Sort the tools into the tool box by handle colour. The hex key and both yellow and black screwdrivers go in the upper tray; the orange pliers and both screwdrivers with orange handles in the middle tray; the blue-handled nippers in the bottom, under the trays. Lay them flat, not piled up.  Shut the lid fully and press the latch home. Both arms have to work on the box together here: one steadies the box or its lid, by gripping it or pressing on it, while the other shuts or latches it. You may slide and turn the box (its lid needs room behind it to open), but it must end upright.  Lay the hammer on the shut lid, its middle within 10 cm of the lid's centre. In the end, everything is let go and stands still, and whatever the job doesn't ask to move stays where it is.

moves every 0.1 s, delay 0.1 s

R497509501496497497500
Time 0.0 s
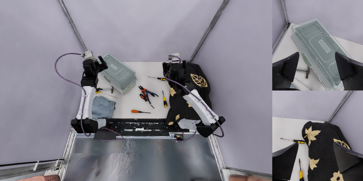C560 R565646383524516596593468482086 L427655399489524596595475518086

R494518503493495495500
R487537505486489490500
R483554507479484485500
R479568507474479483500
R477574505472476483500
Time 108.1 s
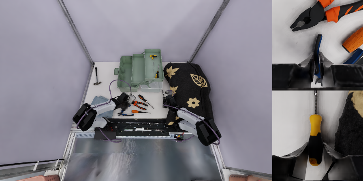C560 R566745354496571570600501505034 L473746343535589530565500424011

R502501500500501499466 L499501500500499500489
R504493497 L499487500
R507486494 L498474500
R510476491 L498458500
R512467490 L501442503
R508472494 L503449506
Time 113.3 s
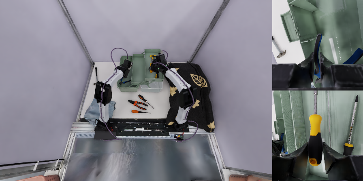C560 R530692417475564573588546489034 L463717417487577562591535476011

R495509502 L516550503502487476490
R496508502 L517549505502487475490
R496507502 L517548506503486474490
R496506501 L516541506503489478490
R496506501 L513534505503491481490
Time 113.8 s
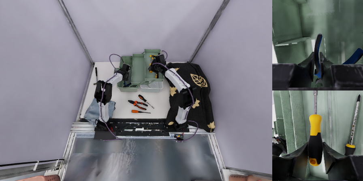C560 R529693418475564573588546489034 L467732417498580560599509492011

R496506501 L512525505503494486490
R497504500 L510519505503495489490
L508517504502497492490
L506518502501498494490
L503519499500499496490
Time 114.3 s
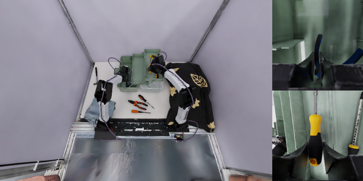C560 R528695418476563573588547488034 L469736418504578563600495500011

L502518498
L501517498
L501515498
L501515498
L501516498
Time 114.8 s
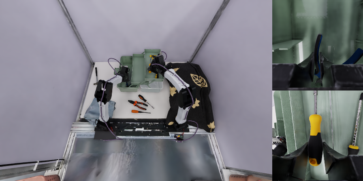C560 R528695418476563574587547488034 L470737419505577563600493501011

L501514498
L501510499
L501502501
L501498501
hold
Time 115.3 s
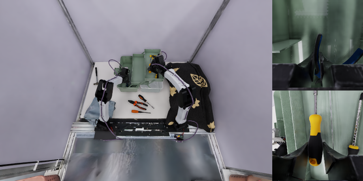C560 R528695418476563574587547488034 L470741418506578562600492501011

hold
hold
R501500499500500500514 L500500499500500500515
R501500499500500500510 L500500499500500500515
R501500499500500500510 L500500499500500500515
hold
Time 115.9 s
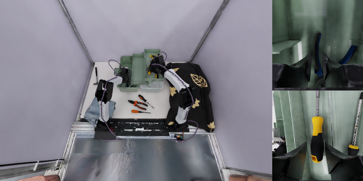C560 R528695418476563574588547488044 L470741419506577563600491500024

L499500498
L499500498
L499500498
R506488499 L498488497498501503500
R511477499 L496476496498501505500
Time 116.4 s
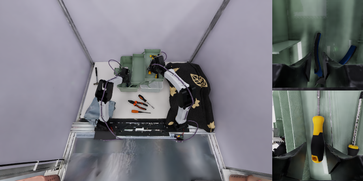C560 R528695418476564573588547488044 L470741418507577563600491500025

R518462497 L495459494497503508500
R525446496 L494439496499505509500
R533439490503497499500 L493423495501508508500
R540441480502494496500 L494416490502511507500
R553459461500490491500 L493418483501515506500
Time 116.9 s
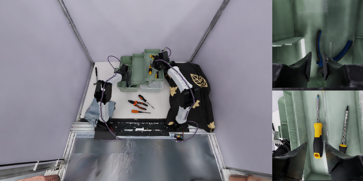C560 R536684419478562575587547487044 L469730417505580560600496497025

R563471448499488487500 L493423478500517505500
R569489438497486484505 L492445467496525507500
R569505433494486483505 L490463458494532508500
R564520433493486483500 L490479446491539510500
R559530434491486483500 L492489439490543510500
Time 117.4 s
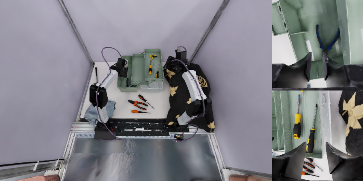C560 R562674402482564575594534493048 L467708410514580558597501475025

R555536433492486484500 L504497429489546507509
R551534433495486485500 L514501424489548504509
R544532436497487486500 L527502422489548498540
R538530439499488487500 L536502422490549494540
R529527449501488488500 L544505424491549490540
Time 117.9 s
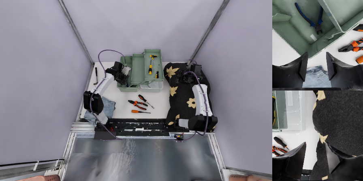C560 R586687377491572569599516497048 L468707387533587537574501433054

R524528455501489489500 L546509426491548488516
R518524466501490491500 L545516433492547486508
R513519474502491492500 L545522439492547484500
R506510487502492495500 L543527447495546481500
R500505495502493497500 L543530454498545479500
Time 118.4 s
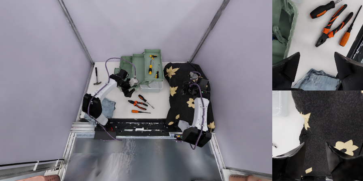C560 R597696360497572569600502501048 L483714364555584504529486405082

R497501502501494499500 L541531463501542477500
R496502503500495501500 L539532471504539477500
R496502502499496502500 L533527479507534477500
R495502501499496502500 L529521485509529477500
R496502501499497502500 L524514490509524479500
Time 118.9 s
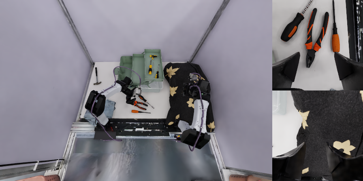C560 R597696359497571571600499505048 L493727352566572479483486402082

R498502501 L521511493508520481500
L516506494505515486500
L512503493501511490500
L509500492499507493500
L507499491497506495500
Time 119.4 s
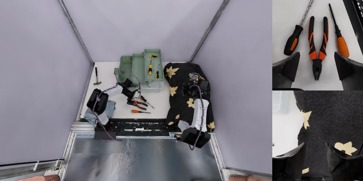C560 R596697360494571570600501507048 L498731352572565474466500406082

L506499491497505496500
L505499490496504497500
L504500491496503498500
L502499492496502499500
L501499495497501500500
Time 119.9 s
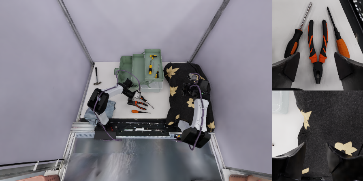C560 R596697360494571570600501507048 L499731351573562471463501407082

L499499497
hold
hold
L500499502
L501499503
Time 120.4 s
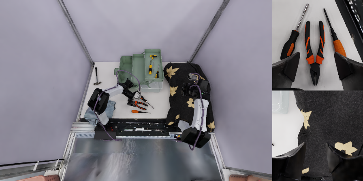C560 R596697360494571570600501507048 L499731350573561469462498408082

L501498503
L501499503
L501499503
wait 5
L501510502
L501520503
L502530504
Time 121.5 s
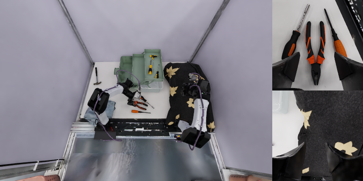C560 R596697360494571570600501507048 L500731350573561469462499408082

L501537504
L499534500
L498529499
L498521499
L498516499
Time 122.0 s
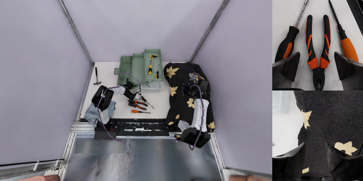C560 R596697360494571570600501507048 L501742352573561469462498408082

L497513497
L496510496
L496508495
L496508495
L495508494
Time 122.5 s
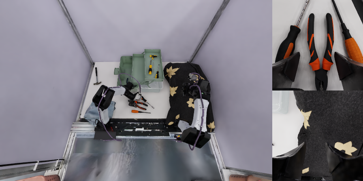C560 R596697360494571570600501507048 L501743353574561470462500408082

L495508494
L495507494
L497504498
L498503499
L497503498
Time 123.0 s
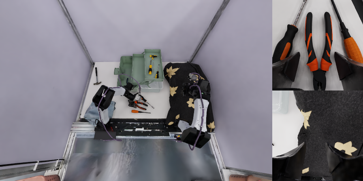C560 R596697360494571570600501507048 L501744352574560469462500408082

L497503498
L497503498499499501460
L497503499499499501460
L497503499500499501460
L497503500500499502460
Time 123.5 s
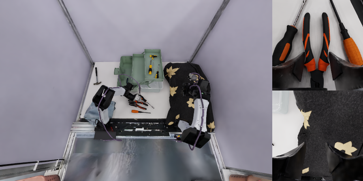C560 R596697360494571570600501507048 L501744351574559469462500408056

L497503500500499502460
L497503500500499502460
L497495500
L497487500
L497477500
L497467501
L498467502
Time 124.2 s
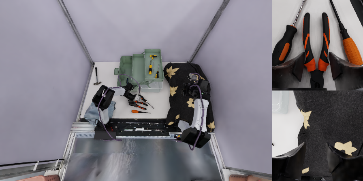C560 R596697360494571570600501507048 L500744351573560469462499408056

L501468505
L506470509504500497490
L508472511505500495490
L509471512505500494490
L510472512506500494490
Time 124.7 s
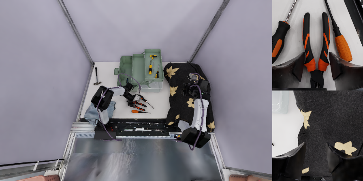C560 R596697360494571570600501507048 L498743348570563466462492408056

L510474511506500494490
L508481507504500495490
L504491502
L501500498
L501502497497500499490
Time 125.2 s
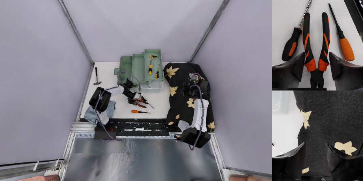C560 R596697360494571570600501507048 L500736352573562471462501407056

L501502497
L501502498
L501502498
L501503498
L501504498
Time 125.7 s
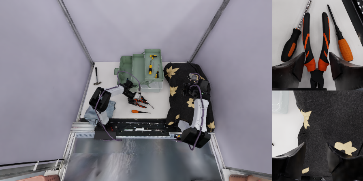C560 R596697360494571570600501507048 L500735352573561470462500407056

L500504499
L499504500
L499504500
L500503500
L500502500
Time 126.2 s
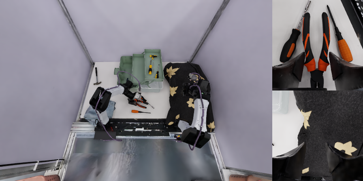C560 R596697360494571570600501507048 L500736351573561469462499407056

hold
hold
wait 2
L499490499
L499478499
L498463499498499501490
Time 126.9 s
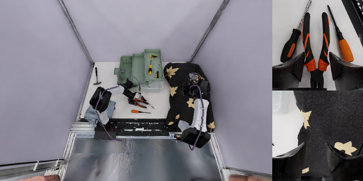C560 R596697360494571570600501507048 L500736351573561469462499407056

L498446501497498501490
L495438505492491502490
L490438504486486504490
L482444502477479507490
L477451500470475510490
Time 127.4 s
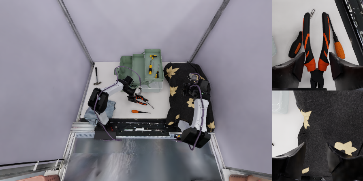C560 R596697360494571570600501507048 L500722354574560470469491405056

L476453499467472510490
L476453499466471510490
L476453499465470508490
L476451501465470507490
L471446509470473501490
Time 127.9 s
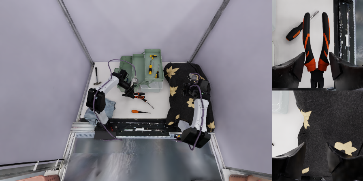C560 R596697360494571570600501507048 L492709359577559476504458409056

L467440516476476495490
L468446522493486489490
L472456523508496486490
L481468520521506486490
L488474521529512487490
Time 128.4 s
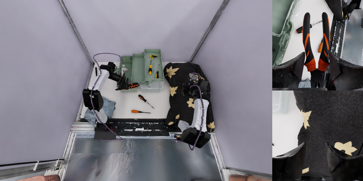C560 R596697360494571570600501507048 L479692370586550491522448417056

L492478524535515489490
L493479527539515491490
L493481530541515493490
L495482532543515495490
L497483539543514500490
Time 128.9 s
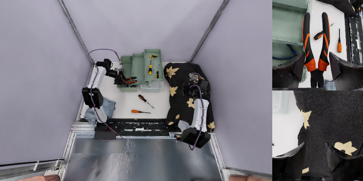C560 R596697360494571570600501507048 L475688381590544497504485401056

L499484545543512504490
L501486555536503511490
L502488564530493518490
L502492564517480520490
L503493561506470519490
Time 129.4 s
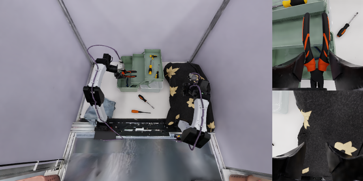C560 R596697360494571570600501507048 L476685397587549508496523403056

L501495555497462514490
L498494552494457510490
L498492550493454505490
L498490548493452502490
L500486547495451498490
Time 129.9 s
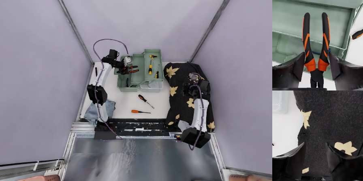C560 R596697360494571570600501507048 L479688411572563530528513405056

L502484546497450495490
L503483546499449492490
L504481547501449490490
L507481548504449488490
L508480549506449486490
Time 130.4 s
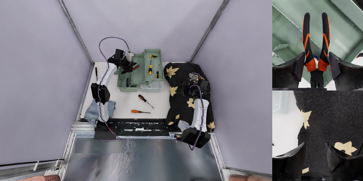C560 R596697360494571570600501507048 L484692419554568550570496429056

L510478549510451484490
L512476549512453483490
L514476549515457483490
L515479547517460483490
L516481544518466485490
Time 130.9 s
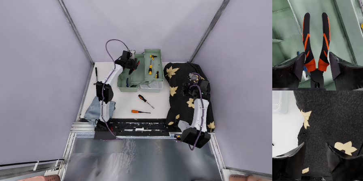C560 R596697360494571570600501507048 L491696428536564567593482467056

L516480541520471486490
L515486537520476488490
L513493534519479489490
L508494530518483492490
L504492526516485494490
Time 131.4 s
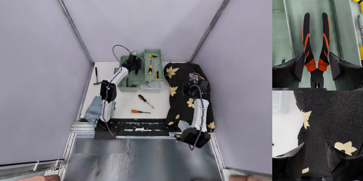C560 R596697360494571570600501507048 L501703435529557577595473485056

L501485524516487496490
L499479522516488497490
L499476521516489497490
L499478520516490497490
L499481519515490498490
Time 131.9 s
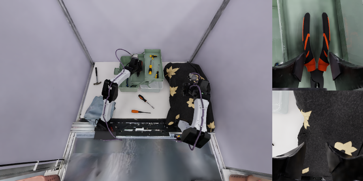C560 R596697360494571570600501507048 L503710436527555579595471487056

L499483519514490498490
L498482519513490498490
L498482518513490498490
L496482516512490499490
L495483515511490499490
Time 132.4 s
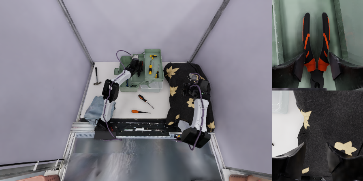C560 R596697360494571570600501507048 L505712437528552580594470487056

L495483515511490499490
L494483514510491499490
L494483514510491500490
L494483514510491500490
L494483513510491500490
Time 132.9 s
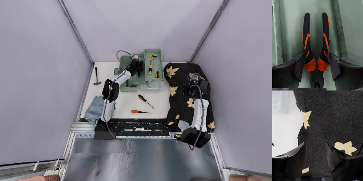C560 R596697360494571570600501507048 L505712437527551582594470487056

L494483512509492500490
L494483511508493499490
L494484509506495499490
L495488507504496499490
L497491503
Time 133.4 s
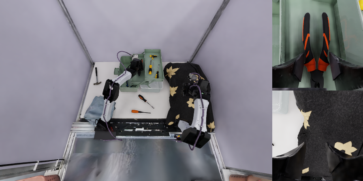C560 R596697360494571570600501507048 L504709440522546586595471491056

L498494502
L499494501
L500495500
L500494500
L500495500
L500495500
L501495500
L501495500
L501495500
L501495500
L501496500
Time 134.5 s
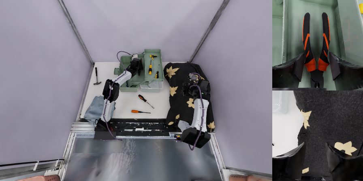C560 R596697360494571570600501507048 L504709441520545587595471493056

L501497499
L501499499
hold
hold
L500500499500500500514
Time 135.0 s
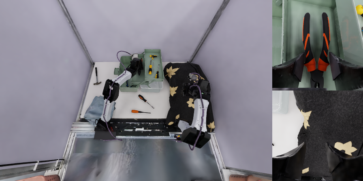C560 R596697360494571570600501507048 L504708441521544587595470492056

L500499499500500500509
L500499499500500500508
L498503498
L497510496497500502500
L497512496497500503500
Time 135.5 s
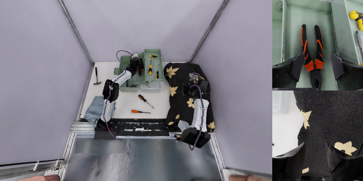C560 R596697360494571570600501507048 L505705442522541588595469491065

L494501496497501503500
L490490496497500503500
L485474494497501503500
L481458493498502504500
L481460471497510511500
L484471449495519519500
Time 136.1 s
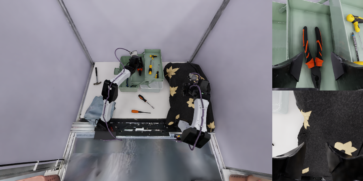C560 R596697360494571570600501507048 L502697441522542588595469491065

L491492423491527525500
L497511409487532527500
L503527401485535527489
L507536399484536527489
L505541399486537525487
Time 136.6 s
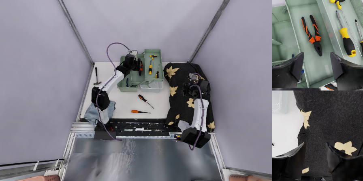C560 R596697360494571570600501507048 L498683415536549579593487465059

L503540400488538523494
L502546402489540521500
L502550404489541520500
L502563409489542520500
L501573412488543520500
